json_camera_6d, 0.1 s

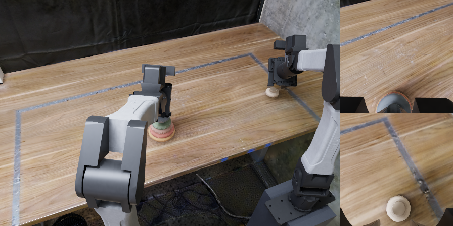R 404 -101 1047, 4 3 100, 100 5 -5, 48. L -30 -5 882, 11 -12 99, 99 10 -10, 18. Camera 746, 0 -69 -72
{"right": {"position": [0.404, -0.101, 1.047], "rotation": [0.050, -0.998, 0.031, 0.998, 0.048, -0.046], "gripper": 0.048}, "left": {"position": [-0.030, -0.005, 0.882], "rotation": [0.086, -0.988, -0.126, 0.990, 0.099, -0.100], "gripper": 0.018}}

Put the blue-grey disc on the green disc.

{"right": {"position": [0.404, -0.101, 1.046], "rotation": [0.049, -0.998, 0.030, 0.998, 0.048, -0.044], "gripper": 0.047}, "left": {"position": [-0.031, -0.005, 0.886], "rotation": [0.085, -0.990, -0.115, 0.991, 0.096, -0.094], "gripper": 0.000}}
